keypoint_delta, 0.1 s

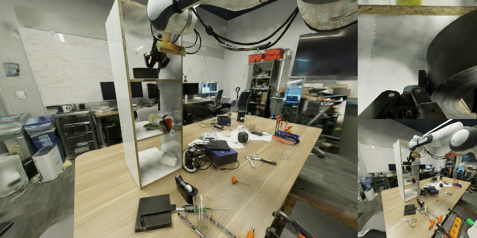R -130 -46 722, -33 83 45, -81 0 -59, 31. Camera 601, 0 28 96, 100 1 0

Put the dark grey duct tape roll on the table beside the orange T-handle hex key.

R507487488475500480525500517
